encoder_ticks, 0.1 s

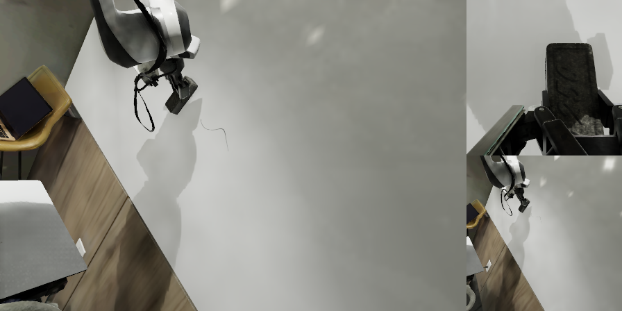R joints 5 2 4 -125 -64 179 76, 663 192 422, 78 13 -61, -4 99 17, 49. Camera 139 -410 537, 84 48 -24, 53 -65 55
2109,2068,2097,623,1316,4088,2914,49

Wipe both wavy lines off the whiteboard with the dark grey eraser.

2075,2046,2063,606,1335,4093,2841,9
